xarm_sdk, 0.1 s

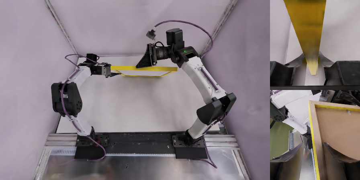R 304 4 388, 0 98 -21, 70 -15 -70, 41. L 405 136 210, 8 -98 -17, -84 3 -53, 21. Camera -120 10 856, 51 3 -86, 1 -100 -3
right.set_servo_cartesian([304.2, 4.4, 387.7, -106.9, -43.3, 11.7])
right.set_gripper_position(401)
left.set_servo_cartesian([405.2, 135.9, 210.1, -108.1, -55.8, -160.2])
left.set_gripper_position(206)

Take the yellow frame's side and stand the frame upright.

right.set_servo_cartesian([297.8, -32.8, 413.4, -113.0, -61.4, 5.2])
right.set_gripper_position(394)
left.set_servo_cartesian([420.1, 140.5, 221.2, -115.4, -61.0, -150.0])
left.set_gripper_position(0)
